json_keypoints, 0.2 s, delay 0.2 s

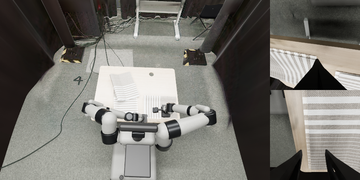R 259 -238 66, -1 0 -100, 100 0 -1, 45. L 220 -59 35, 24 -25 -94, 6 97 -25, 0. Camera -177 27 1299, 47 0 -88, 3 -100 2
{"right": {"points": [259.4, -237.7, 186.0, 226.2, -237.9, 66.1, 291.3, -238.1, 65.8]}, "left": {"points": [190.9, -28.6, 147.1, 220.4, -49.4, 32.2, 219.2, -68.7, 37.1]}}

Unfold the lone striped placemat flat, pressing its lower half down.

{"right": {"points": [255.7, -239.0, 163.1, 223.4, -239.2, 42.9, 289.2, -238.6, 43.2]}, "left": {"points": [190.5, -28.6, 146.8, 219.8, -49.4, 31.9, 218.6, -68.8, 36.9]}}
